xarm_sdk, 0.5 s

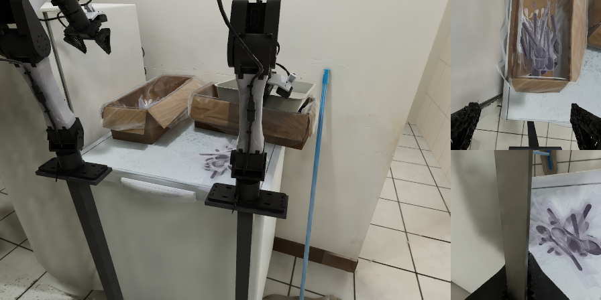R 301 -253 221, 26 -1 -96, -95 15 -26, 10. L 277 317 365, 46 -1 -89, 0 -100 1, 94. Camera -574 -360 542, 84 22 -50, 25 -97 0
right.set_servo_cartesian([301.3, -253.1, 221.2, -164.8, 1.5, -98.7])
right.set_gripper_position(87)
left.set_servo_cartesian([277.2, 316.9, 364.8, 179.5, -27.6, 0.2])
left.set_gripper_position(850)

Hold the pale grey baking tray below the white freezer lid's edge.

right.set_servo_cartesian([275.4, -330.0, 253.9, -157.7, -0.4, -98.9])
right.set_gripper_position(0)
